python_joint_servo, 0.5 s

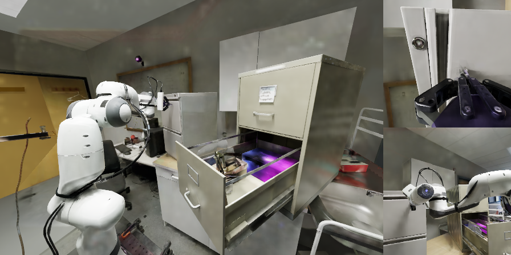R joints 19 9 7 -88 -85 144 1, 745 266 590, 97 -16 -16, -15 5 -99, 0. Camera -86 -495 639, 81 54 -24, 54 -84 -5
arm.servo_j([0.334, 0.154, 0.127, -1.541, -1.487, 2.519, 0.012])
arm.gripper.move(0.000)

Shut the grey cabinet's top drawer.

arm.servo_j([0.333, 0.173, 0.122, -1.515, -1.489, 2.523, 0.013])
